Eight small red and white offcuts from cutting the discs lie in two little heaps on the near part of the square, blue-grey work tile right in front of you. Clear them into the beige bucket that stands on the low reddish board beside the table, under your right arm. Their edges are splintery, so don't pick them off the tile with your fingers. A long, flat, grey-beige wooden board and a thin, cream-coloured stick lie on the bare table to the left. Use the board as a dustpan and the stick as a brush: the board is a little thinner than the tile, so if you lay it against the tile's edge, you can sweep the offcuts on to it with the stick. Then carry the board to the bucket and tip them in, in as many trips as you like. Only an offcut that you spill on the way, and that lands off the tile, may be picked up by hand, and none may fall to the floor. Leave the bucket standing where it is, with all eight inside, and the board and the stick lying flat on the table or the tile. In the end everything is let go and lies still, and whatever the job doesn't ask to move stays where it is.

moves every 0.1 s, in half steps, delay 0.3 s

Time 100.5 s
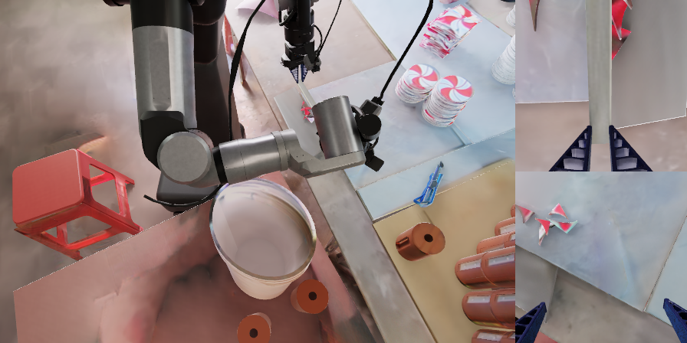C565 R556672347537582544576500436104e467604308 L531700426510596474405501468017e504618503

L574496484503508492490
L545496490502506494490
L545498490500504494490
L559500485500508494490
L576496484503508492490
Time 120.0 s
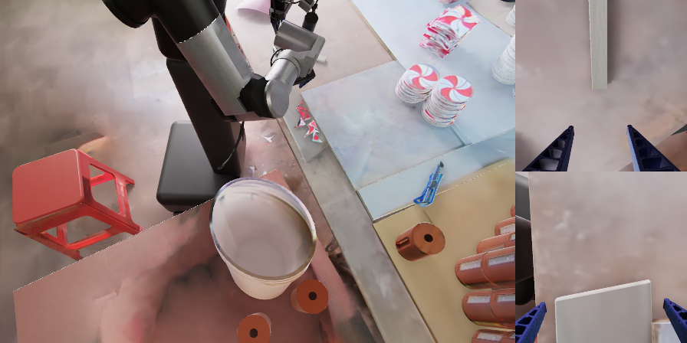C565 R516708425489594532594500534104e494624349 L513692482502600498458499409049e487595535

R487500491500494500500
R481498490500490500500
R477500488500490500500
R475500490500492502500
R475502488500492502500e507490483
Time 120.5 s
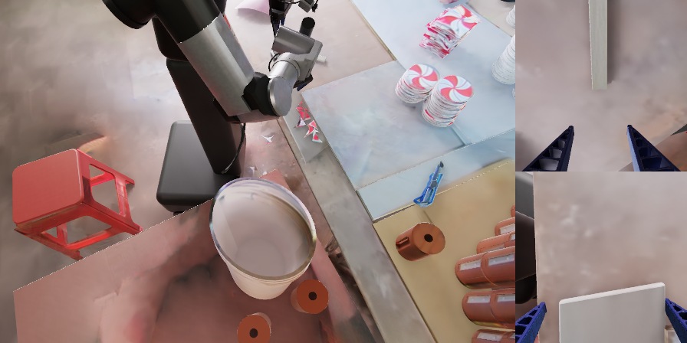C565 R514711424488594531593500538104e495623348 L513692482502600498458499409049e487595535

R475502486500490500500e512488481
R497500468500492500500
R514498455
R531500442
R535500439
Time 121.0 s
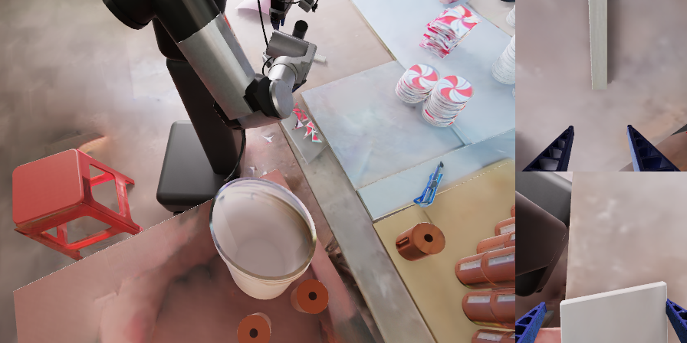C565 R508711420484594531589500545104e496620343 L513692482502600498458499409049e487595535

R523500464e520472474
R525500462e524468474
R528500446
R524502456
R518500471
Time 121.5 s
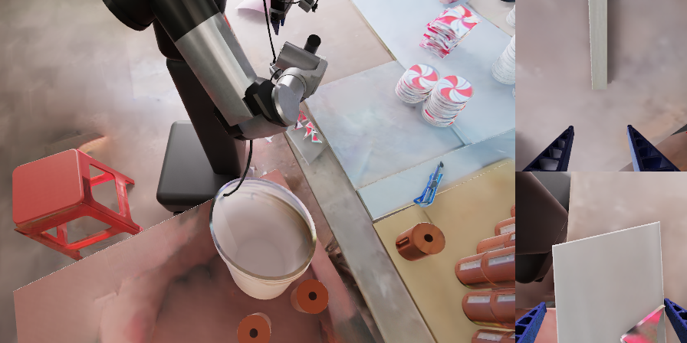C565 R514711408484594531590500545104e497616335 L513692482502600498458499409049e487595535

R519500465e520470482
R516500473e519474486
R507500489
R500500502500500500460
R500500502500500500460
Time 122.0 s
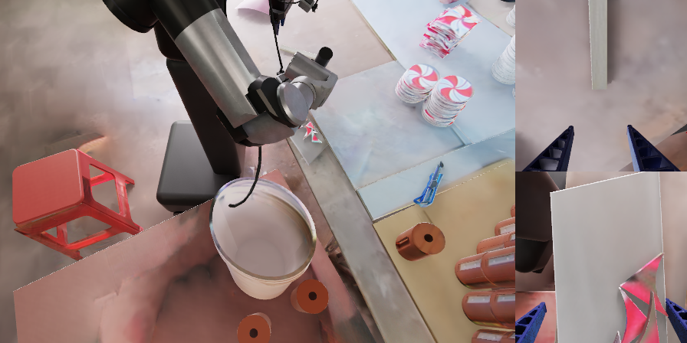C565 R519711399484594531590500545104e500610330 L513692482502600498458499409049e487595535

R500500500500500500460
R500500500500500500460
R500500500500500500460
R500490500
R500480500
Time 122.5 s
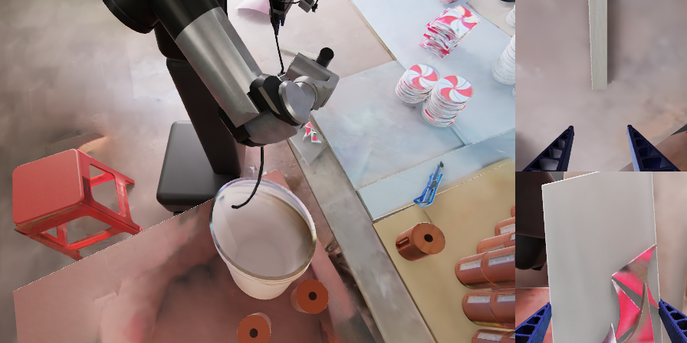C565 R520711398485594530589500545092e501609329 L513692482502600498458499409049e487595535

R502462500
R502448502e522462482
R504458504e523464486
R504472502
R500486502
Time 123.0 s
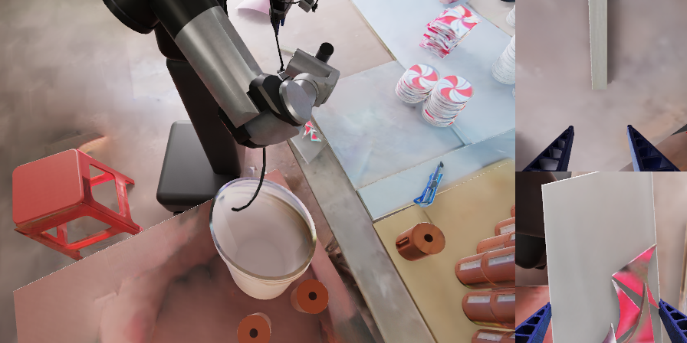C565 R519706398484594530590501544092e502607328 L513692482502600498458499409049e487595535

R502494502
hold
hold
R508490495500506500490
R513482489500510500490
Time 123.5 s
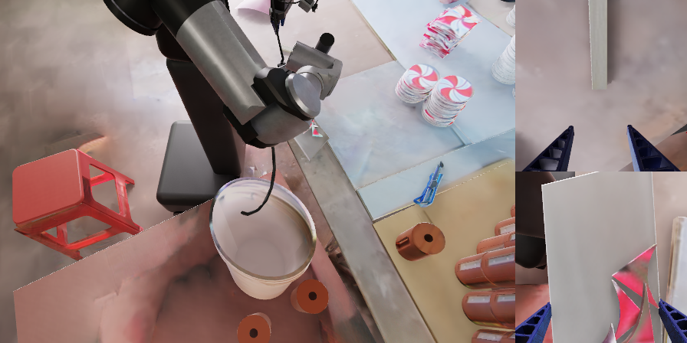C565 R519701398484594530589501545092e504602326 L513692482502600498458499409049e487595535

R526466474500522498490
R537452465500530498490
R541444459500534500490
R541442459502536500490
R546442456500536498490
R542444455500538498490
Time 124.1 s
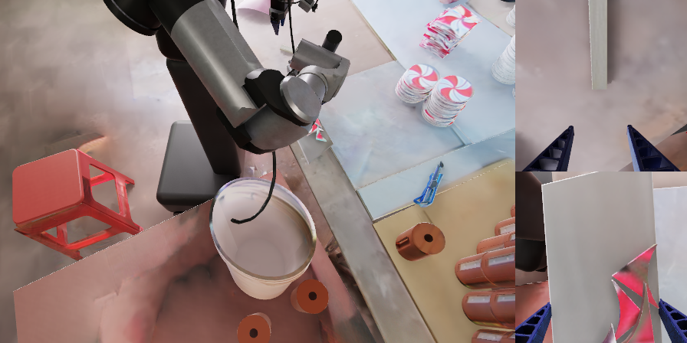C565 R525693392490594532596501527092e503597320 L513692482502600498458499409049e487595535

R534454451500536498490
R527464444500534500490
R513480463502520500490
R509488459502520498490
R505490442500530500490
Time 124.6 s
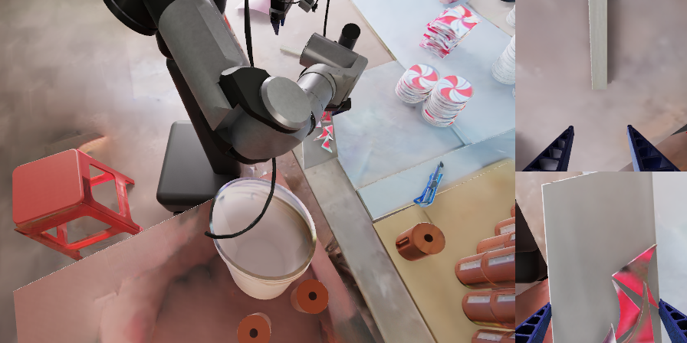C565 R536680379502594533600500492092e498587310 L513692482502600498458499409049e487595535

R506494448498524502490
R504496454500520500490
R505496438502528500490
R501498440500524500490
R503498444500524500490
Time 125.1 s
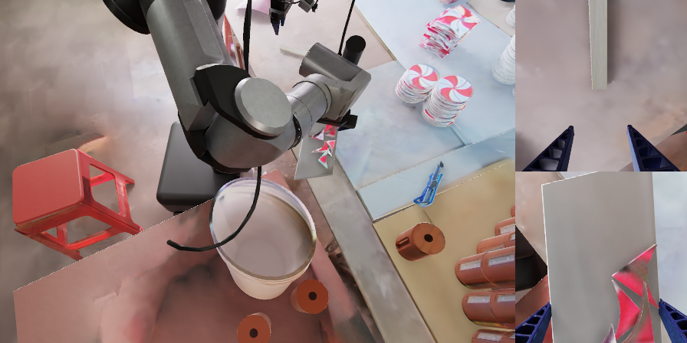C565 R538676367510594532596500471092e491580304 L513692482502600498458499409049e487595535

R501496436500528500490
R503498440498524500490
R497498442500524500490e467484487
R493498435502528500490e463480487
R493500437498526500490
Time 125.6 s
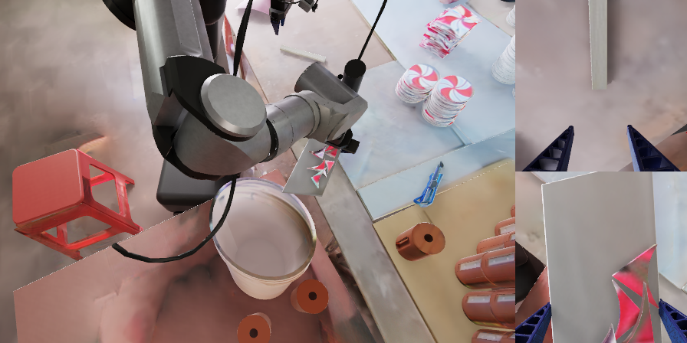C565 R539675349517594529585500448092e482573299 L513692482502600498458499409049e487595535

R489500443498524500490
R483498438500526500490
R481500438500524500490
R479500440500524500490
R471500435500526500490
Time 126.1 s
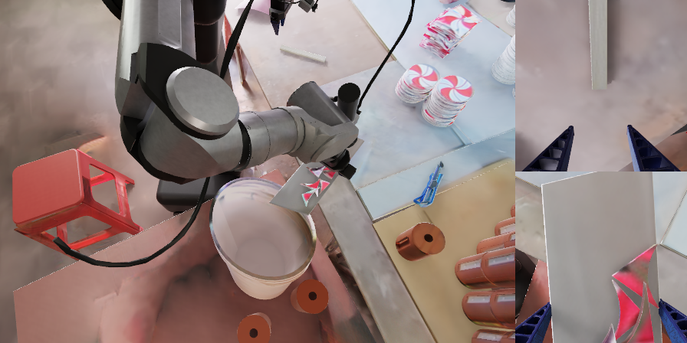C565 R537675336524594525572500431092e475568297 L513692482502600498458499409049e487595535

R467502433498524502490
R463504435500524502490
R465502435500526500490
R461504431498526502490
R463502435498526500490
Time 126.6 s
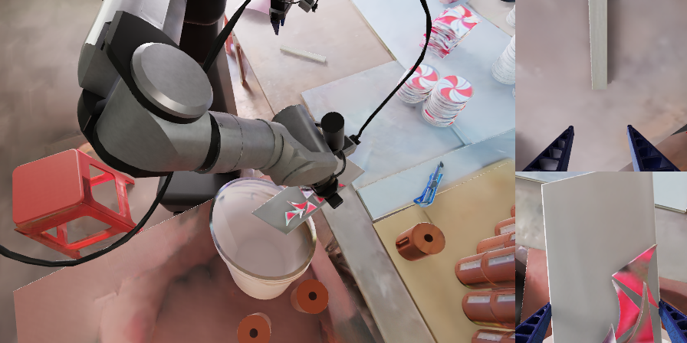C565 R531674320529594519555500416092e469559296 L513692482502600498458499409049e487595535

R463498431496526496490
R470500447496518498490
R479496460493514491490
R489488463491514481490
R490490475495504488490
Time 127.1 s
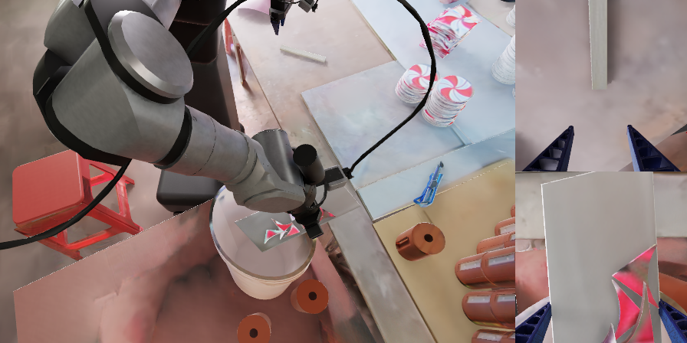C565 R523674304534593511535498406092e465551297 L513692482502600498458499409049e487595535

R493494487495500494490
R496496494494502496490
R496498502495500494490
R498498504495500490490
R494498496493500489490
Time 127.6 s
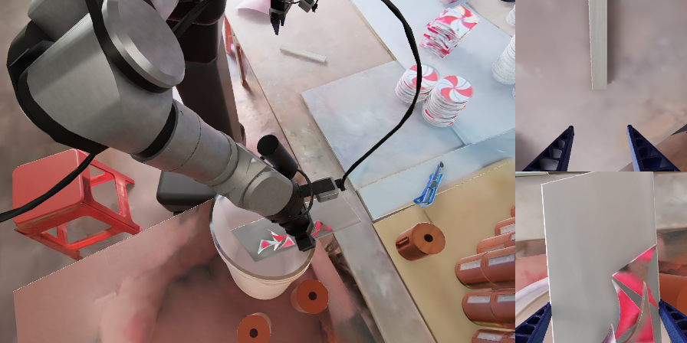C565 R522672297544590503527490404092e464547298 L513692482502600498458499409049e487595535

R500492496491500485490
R506488500493500483490
R512480503490498475490
R512476499484498469490
R506474498483498466490
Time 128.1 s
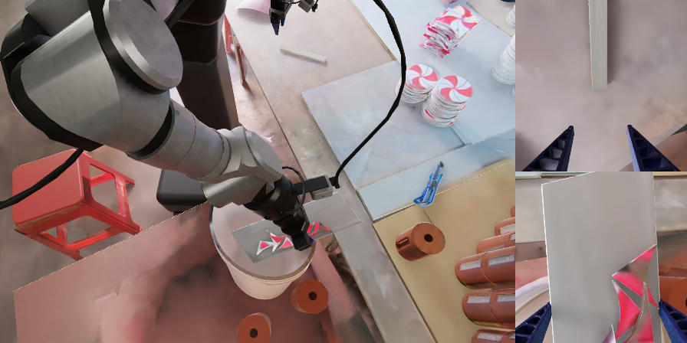C565 R522671296550587498525484405092e463546298 L513692482502600498458499409049e487595535

R498478500482500468490
R488472503482502470490
R481466509482500470490
R477470508486500473490
R477474508488500477490
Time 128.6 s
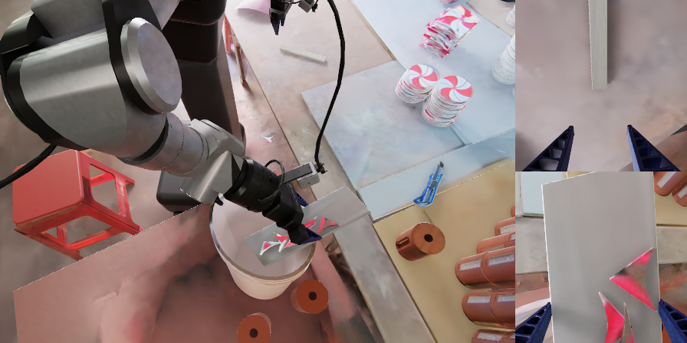C565 R525662295576564486516460410092e462550297 L513692482502600498458499409049e487595535

R486488505493502489490
R492500501
hold
hold
hold
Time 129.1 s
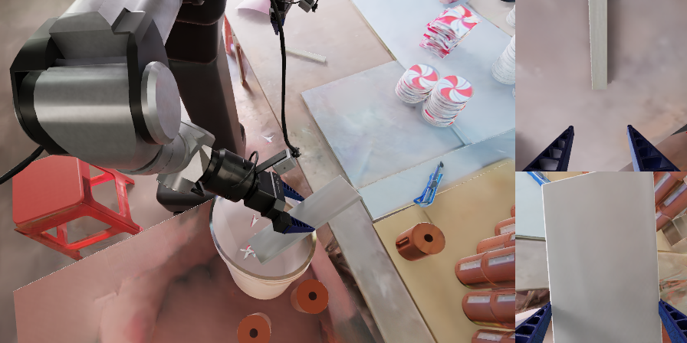C565 R522657297585550480509451414092e460555296 L513692482502600498458499409049e487595535

hold
hold
hold
hold
R511508519503494508490
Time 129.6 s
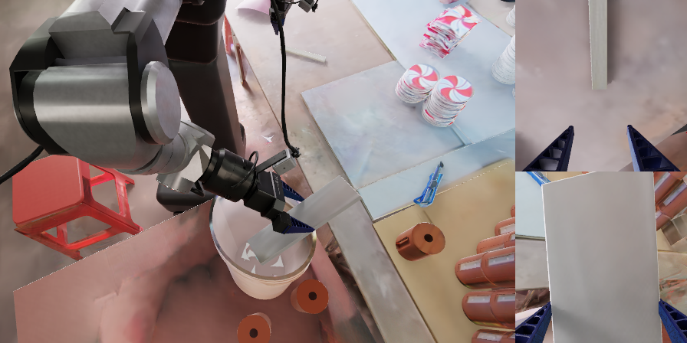C565 R522657297585550480509450414092e461555296 L513692482502600498458499409049e487595535

R523514540507490519490
R540512553508488523490
R545514562508486523490
R538508551507488517490
R536508551509488519490
R540514555510486525490
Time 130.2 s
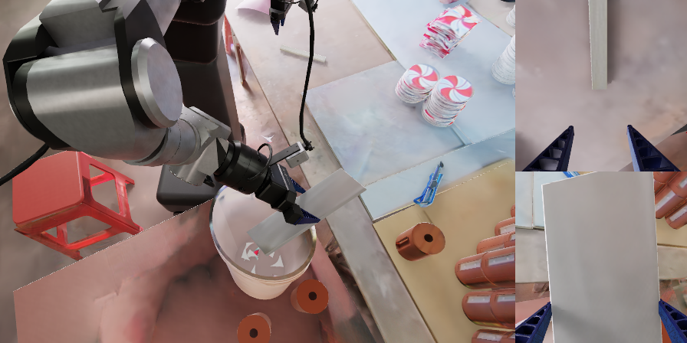C565 R527661306575565489524457413092e462551296 L513692482502600498458499409049e487595535

R542506552509488517490
R542506552509488517490
R540514557510486523490
R544506552509488517490
R544508552509488519490
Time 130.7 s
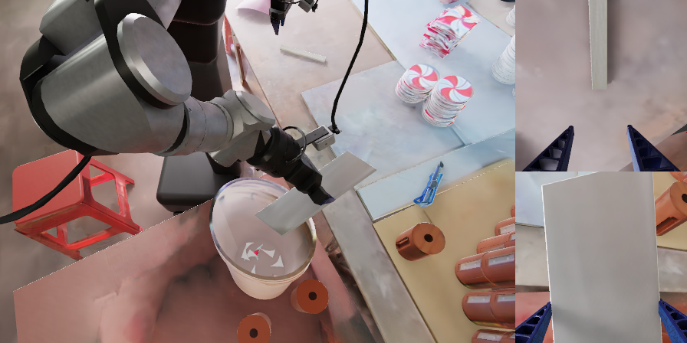C565 R533665317563578500539469413092e465551297 L513692482502600498458499409049e487595535

R544512556508486523490
R540508547507490519490
R542508550507490515490
R540514555507486517490
R538512551507486515490
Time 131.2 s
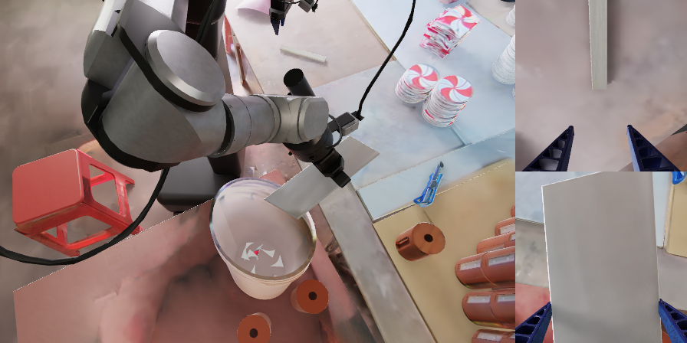C565 R541669331544589512553485417092e474558297 L513692482502600498458499409049e487595535

R538510549503486510490
R536514553501486508490
R535514561503484508490
R537512561502482504490
R539510563500482500490e540544527
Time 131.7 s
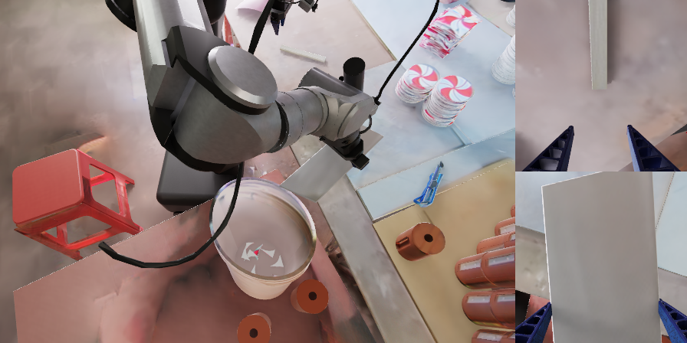C565 R549673345528594521565497424092e488567301 L513692482502600498458499409049e487595535

R535512565502482498490e538544531
R525508544502488498490
R523508542500488500490
R530512555500482500490
R533512567502480500490
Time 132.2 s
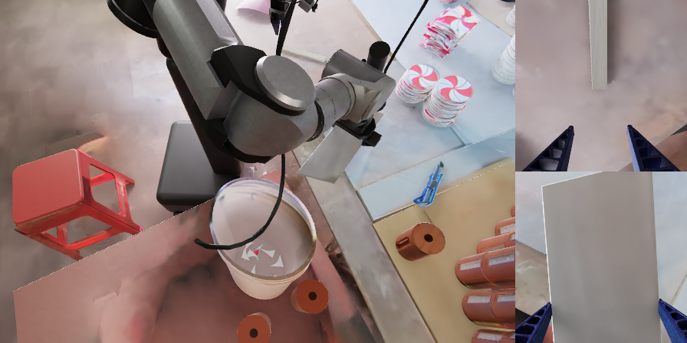C565 R556677361522594526576500435092e499577308 L513692482502600498458499409049e487595535

R525508542500488500490
R523514542500486498490
R526522552500482498490
R529524565500480500490
R521514538500488500490
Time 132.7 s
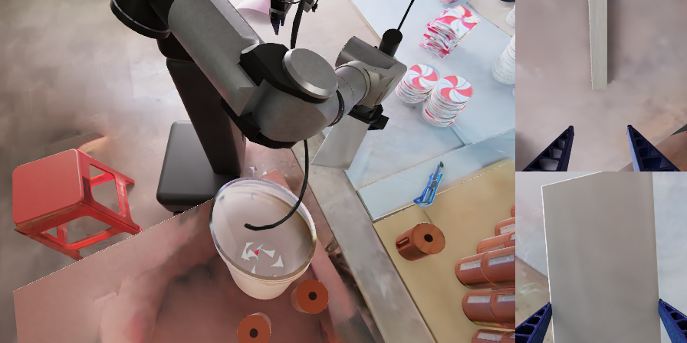C565 R562680373518594529585500447092e508582317 L513692482502600498458499409049e487595535

R520524532500488500490e515530537
R523540540500480500490e518540554
R522546554502478500490
R518528528500488500490
R518532526500488498490
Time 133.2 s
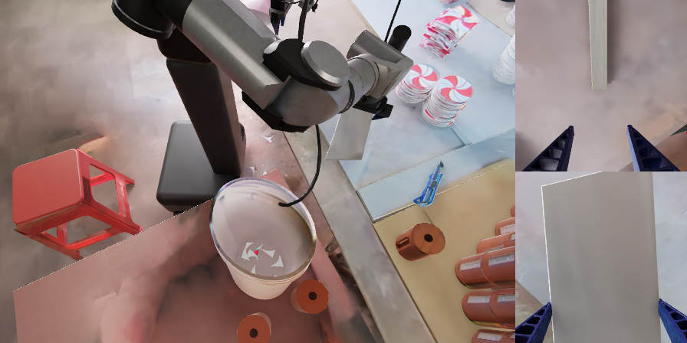C565 R568688387512594532594500465092e515590330 L513692482502600498458499409049e487595535

R522548532500482498490
R517554539500482500490
R514550519500490500490
R511544509
R506534500
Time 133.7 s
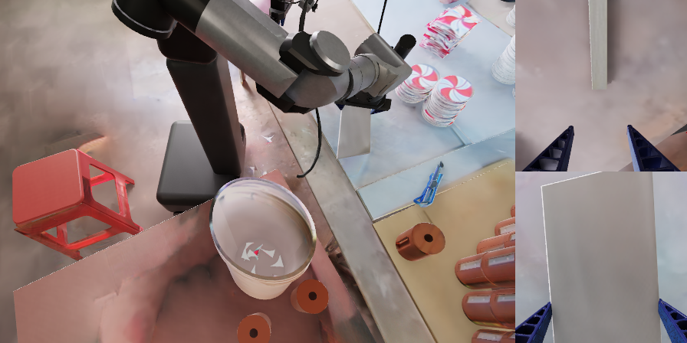C565 R571698395507594533598500480092e518598343 L513692482502600498458499409049e487595535

R504520500
R504508500500500500514
R502502502500500500513
R502500502500500498510
hold
